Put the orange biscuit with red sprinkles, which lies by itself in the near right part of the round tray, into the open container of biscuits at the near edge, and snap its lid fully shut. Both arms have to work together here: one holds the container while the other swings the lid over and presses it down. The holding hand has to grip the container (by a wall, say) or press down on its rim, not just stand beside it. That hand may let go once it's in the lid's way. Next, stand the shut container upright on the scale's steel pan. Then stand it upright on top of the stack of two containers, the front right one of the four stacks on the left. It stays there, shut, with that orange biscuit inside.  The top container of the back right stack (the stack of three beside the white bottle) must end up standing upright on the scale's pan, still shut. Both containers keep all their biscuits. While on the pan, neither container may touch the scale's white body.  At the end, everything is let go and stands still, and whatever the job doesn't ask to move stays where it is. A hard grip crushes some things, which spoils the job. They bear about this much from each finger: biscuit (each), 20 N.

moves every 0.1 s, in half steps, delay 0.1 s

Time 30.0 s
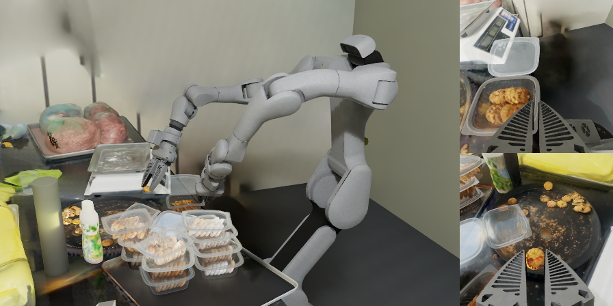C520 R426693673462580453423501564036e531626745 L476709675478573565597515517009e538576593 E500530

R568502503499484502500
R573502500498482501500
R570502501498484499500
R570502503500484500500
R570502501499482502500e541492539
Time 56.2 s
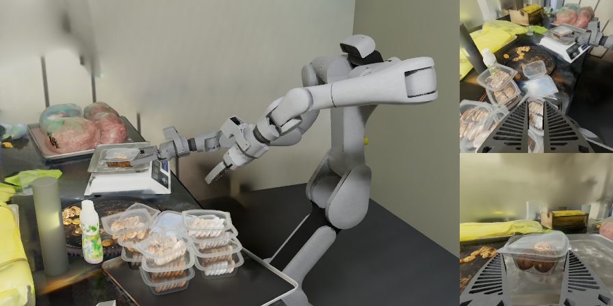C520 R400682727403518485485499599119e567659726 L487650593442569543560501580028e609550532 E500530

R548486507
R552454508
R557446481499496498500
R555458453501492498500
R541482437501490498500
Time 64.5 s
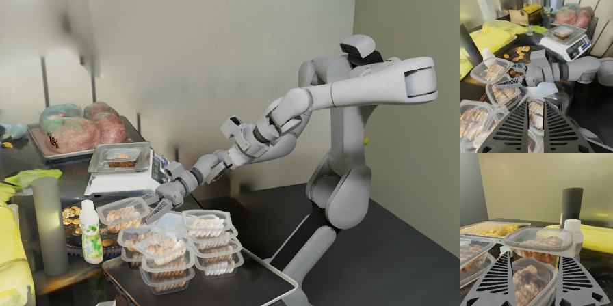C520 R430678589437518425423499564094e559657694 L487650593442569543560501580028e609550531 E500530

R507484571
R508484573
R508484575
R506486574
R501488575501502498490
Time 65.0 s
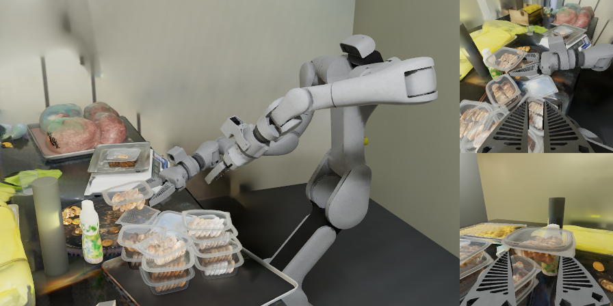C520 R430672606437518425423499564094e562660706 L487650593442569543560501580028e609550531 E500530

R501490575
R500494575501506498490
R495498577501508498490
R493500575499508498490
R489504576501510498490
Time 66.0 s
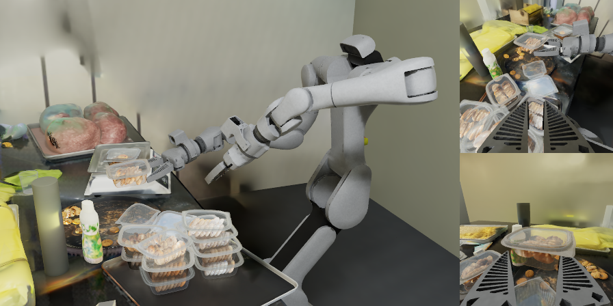C520 R424667642427519435433499575094e568661720 L487650593442569543560501580028e609550531 E500530

R483506574501512498490
R483504574501512498490
R483504574501512498490
R483504574501512498490
R483504574501512498490
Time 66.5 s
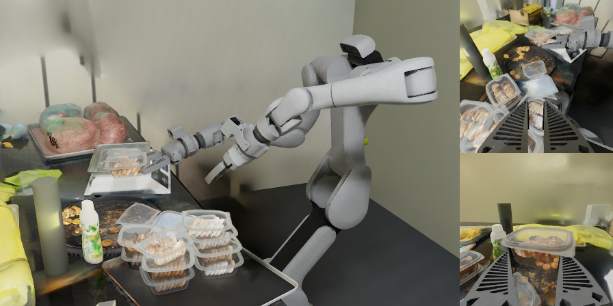C520 R418666660420519443442499581094e570661723 L487650593442569543560501580028e609550531 E500530

R483504576498512499490e508502502
R484506577498512499490e508502502
R486508573501512498490
R484506572501512498490
R483506576501512498490
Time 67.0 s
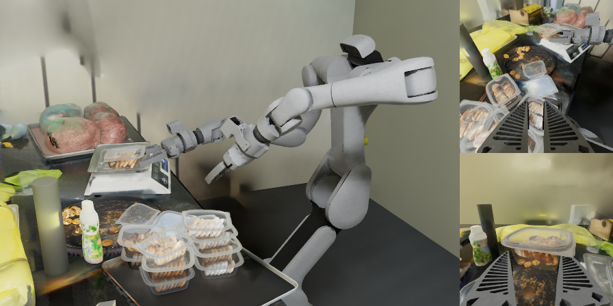C520 R413666678415519452451500587094e570661725 L487650593442569543560501580028e609550531 E500530

R483506576501512498490
R483504576500514500490
R483504576498514499490
R483504576498512499490
R481502576500512500490
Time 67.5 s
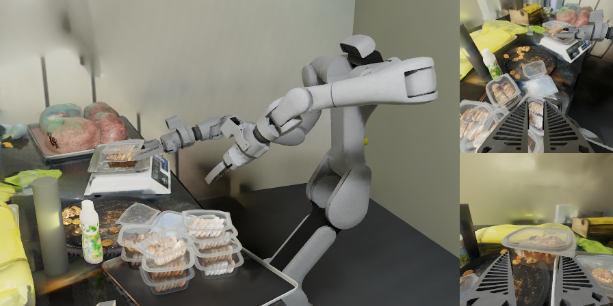C520 R408666696410519461461500592094e569660727 L487650593442569543560501580028e609550531 E500530

R479498573500512500490
R479492575500512500490
R478490577500512500490
R476492576500512500490
R477494574498514499490
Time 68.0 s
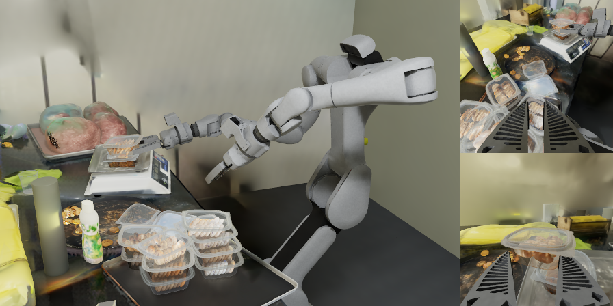C520 R403667714406520471470499595094e567659728 L487650593442569543560501580028e609550531 E500530

R479492575498514501490
R479492575499512502490
R478492577499512502490
R476488576499512502490
R476490576499514502490
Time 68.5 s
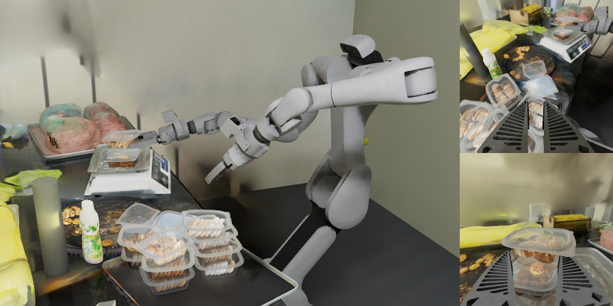C520 R398667732404520481481500598094e563657730 L487650593442569543560501580028e609550531 E500530

R476488578499514502490
R478488579500512500490
R476492578502512501490
R476498578501510502490
R479498567499508502490
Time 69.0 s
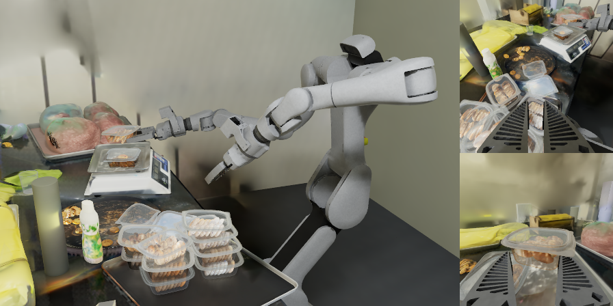C520 R392667750402520491491500600094e556654731 L487650593442569543560501580028e609550531 E500530

R478506564
R476518564
R482512547
R491520524
R495534509
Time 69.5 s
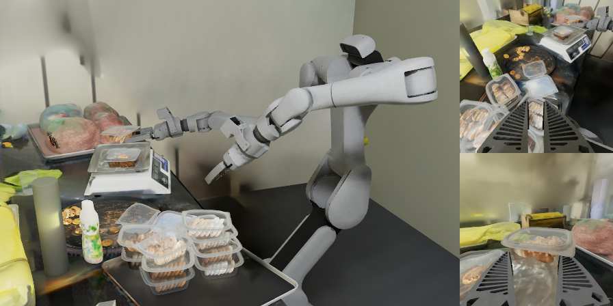C520 R388672763402520494494500600094e549650733 L487650593442569543560501580028e609550531 E500530

R496536507
R498528501
R498524499
R499526498
R498518499
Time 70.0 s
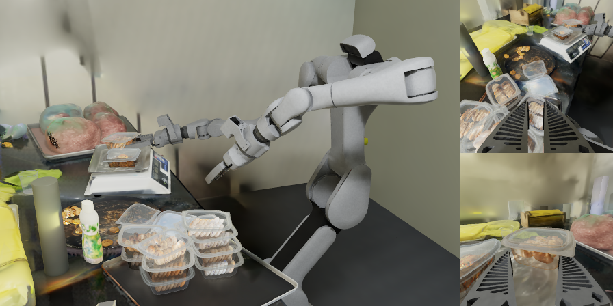C520 R387681764402520494494500600094e546649731 L487650593442569543560501580028e609550531 E500530

R498514499
R499510498
R499510498
R499510498
R498510499
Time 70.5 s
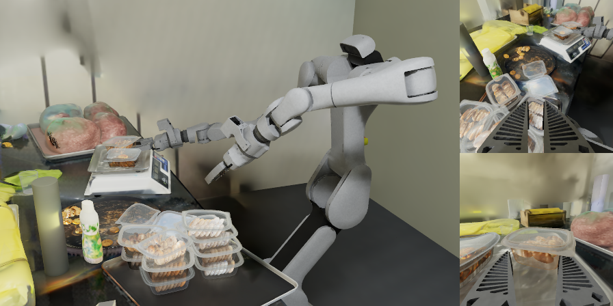C520 R387685764402520494494500600094e544648730 L487650593442569543560501580028e609550531 E500530

R500510500
R500506500
hold
hold
hold
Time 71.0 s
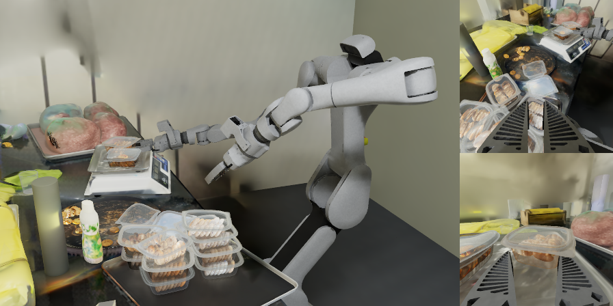C520 R387686764402519494494500600092e543647729 L487650593442569543560501580028e609550531 E500530

R500502500500500500529
R500504500500500500529
R501502498500500500527
R501500498500500500506
hold
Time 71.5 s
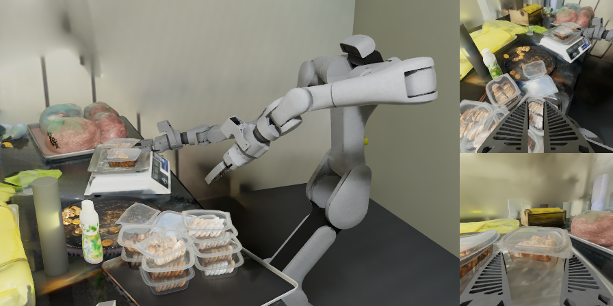C520 R387686764402519494494500600119e543647729 L487650593442569543560501580028e609550531 E500530

R502508501
R514504502
R528502504
R538504507
R540508507
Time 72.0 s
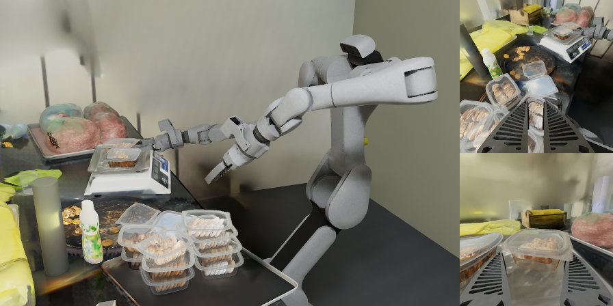C520 R389685763402519494493500600119e547650730 L487650593442569543560501580028e609550531 E500530

R541506508
R541506508
R556504508
R568500509
R578500510
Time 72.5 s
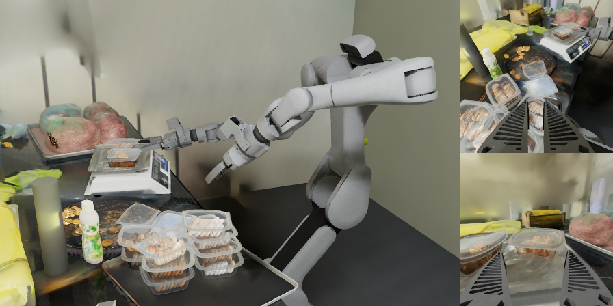C520 R399682764402518494493500600119e560655733 L487650593442569543560501580028e609550532 E500530

R581502508
R579502493501498498500
R577502478501496498500
R552506457499492498500
R530508440499488498500
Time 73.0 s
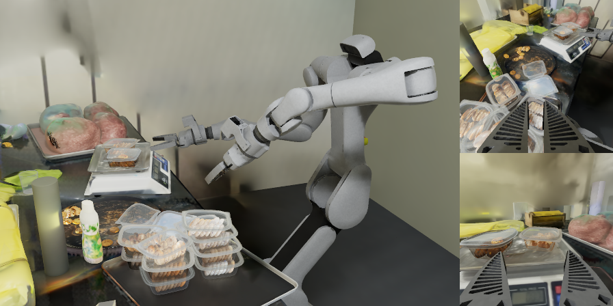C520 R416680761402518491491499600119e578659735 L487650593442569543560501580028e609550531 E500530

R515506432499488498500
R513504431501488498500
R514504429501486498500
R513504433499486498500
R500508442499490498500
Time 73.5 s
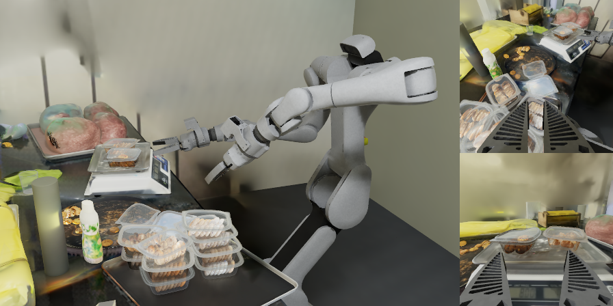C520 R419679744404519481480499598119e583660735 L487650593442569543560501580028e609550531 E500530

R491508452500492500500
R486504463500494500500
R485498473
R482500484
R479504494
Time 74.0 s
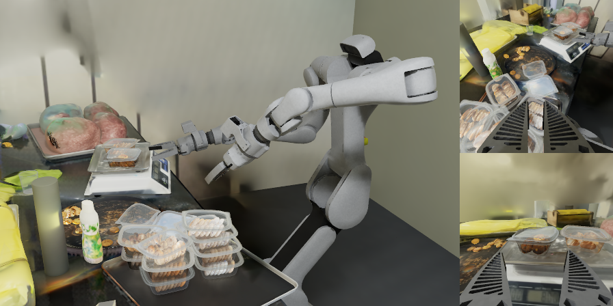C520 R417681733405519475474500597119e581660733 L487650593442569543560501580028e609550531 E500530

R479502500
R483498501
R485498502
R485500500
R484498499
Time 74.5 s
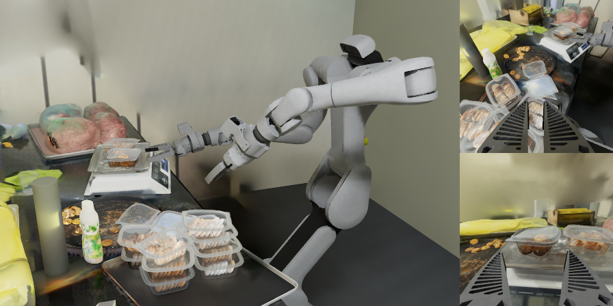C520 R414682732405520475474500597119e578660732 L487650593442569543560501580028e609550531 E500530

R485498500
R491496504
R497498503
R499498504
R499498504
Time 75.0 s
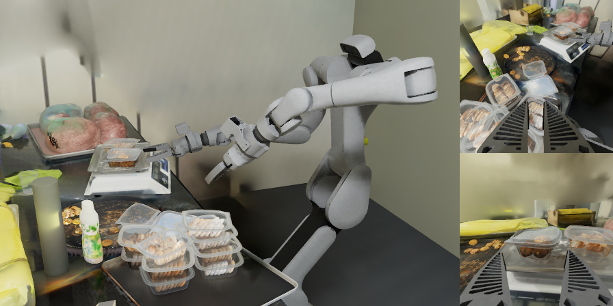C520 R412682731405520475474500597119e575660731 L487650593442569543560501580028e609550531 E500530

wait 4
R481508495
R460514489
R448510485
R449504488
R469498491
R474498490
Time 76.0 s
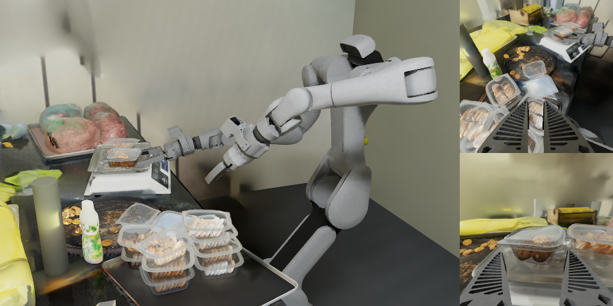C520 R403685730405520476475500597119e567659729 L487650593442569543560501580028e609550531 E500530

R474502490
R474500490
R483496493
R485498494
R488500492
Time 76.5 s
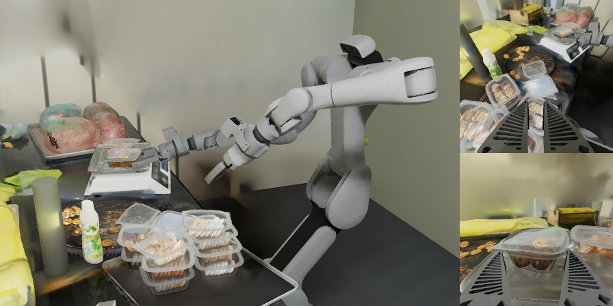C520 R398686728405520476475500597119e561657727 L487650593442569543560501580028e609550531 E500530

R486500492
R485500494
R485500494
R485500494
R491498493
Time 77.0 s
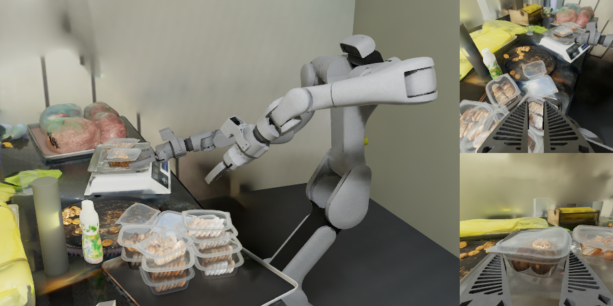C520 R395687728405520476475500597119e558656726 L487650593442569543560501580028e609550531 E500530

R497496495
R499498496
R499498496
R499498496
R501500496
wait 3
R501500498500498500460
R500500500500498500460
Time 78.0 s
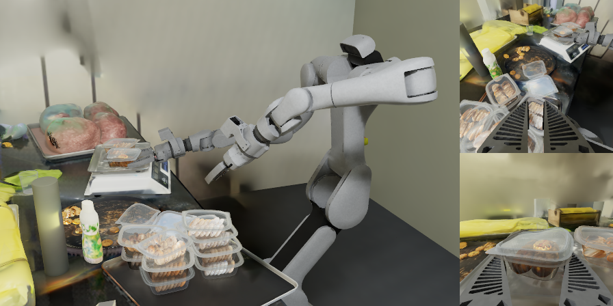C520 R394687727405520475474500597113e556656725 L487650593442569543560501580028e609550531 E500530

R499500502500500500460
R499500502500500500460
R500500500500500500460
R502474494
R506448487
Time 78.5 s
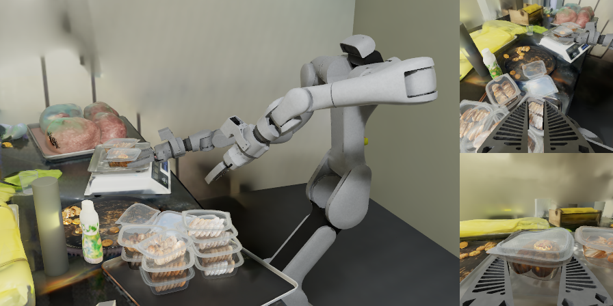C520 R394686726405520474474500597108e557656726 L487650593442569543560501580028e609550531 E500530

R518436474
R528438466500496500490
R541466451498492499490
R548492449500492500490
R550508448501492498490
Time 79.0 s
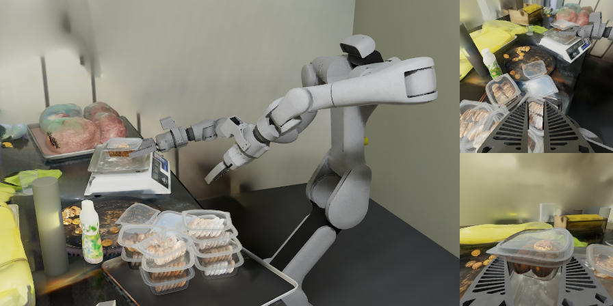C520 R399672717406519471470499596108e563658728 L487650593442569543560501580028e609550531 E500530

R551510444499492498490
R552510440499492498490
R550512439499492498490
R550512441499490498490
R552512442498490499490
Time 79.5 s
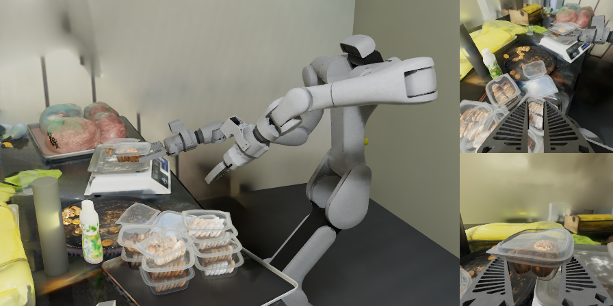C520 R410672703408519465464499593108e574661727 L487650593442569543560501580028e609550531 E500530

R552510440500492500490
R553508438500492500490
R550508441501490498490
R549512445501490498490
R549510443501492498490
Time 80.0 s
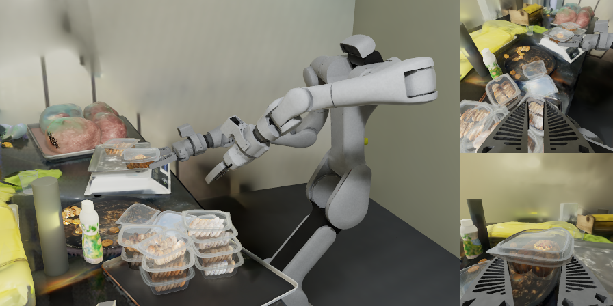C520 R422673688412519457456499590107e583662727 L487650593442569543560501580028e609550531 E500530

R552508442501492498490
R551508444500492500490
R549510445500492500490
R549506443498492499490
R549502445500492500490
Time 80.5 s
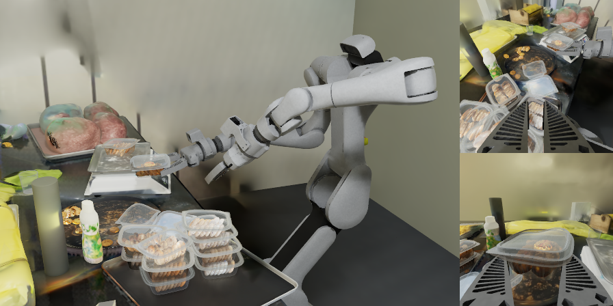C520 R434674673415519451450500586107e591662726 L487650593442569543560501580028e609550531 E500530

R549504445500490500490
R549506445501490498490
R549506443501492498490e530500488
R549506443500492500490e531500486
R549506443498492499490
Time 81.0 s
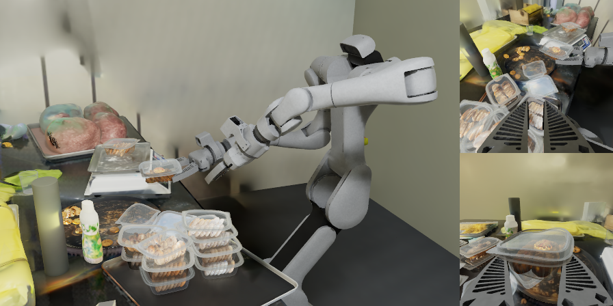C520 R445674658419519444443499582107e597662725 L487650593442569543560501580028e609550531 E500530

R549504443500492500490
R547502445500492500490
R547504445500490500490
R547504445500492500490
R547502445500492500490
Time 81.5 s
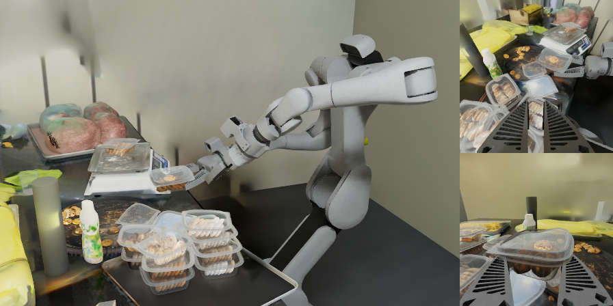C520 R457675643424519438436500577107e602662723 L487650593442569543560501580028e609550531 E500530

R547502445500492500490
R546502447500492500490
R545504444500492500490
R541508443500494500490
R535506450498496499490
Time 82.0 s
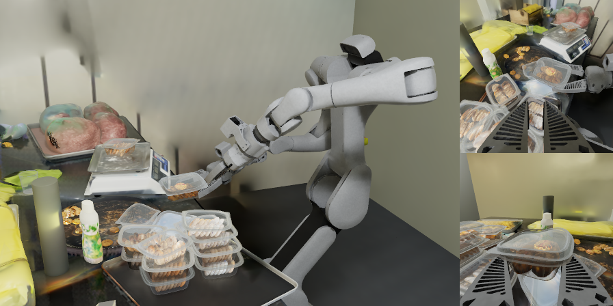C520 R468676629429519432431499572107e606661722 L487650593442569543560501580028e609550531 E500530

R533510449
R532516445500498500490
R525514457
R514510465
R511506462
